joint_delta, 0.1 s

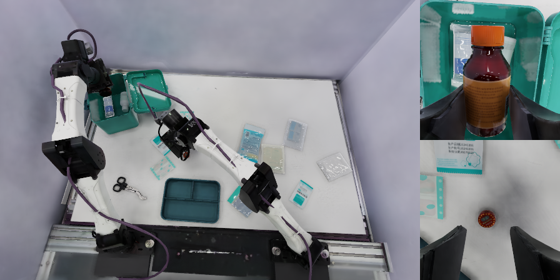R joints 50 149 143 -59 -2 1, 355 136 66, 24 35 -91, 78 -63 -4, 49. L joints 14 137 140 -56 -3 -10, 552 454 173, 57 21 -80, 42 -91 6, 44. Camera 49 10 866, 39 2 -92, 5 -100 0

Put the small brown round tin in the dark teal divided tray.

R513520529469518495501 L501550469515485511456
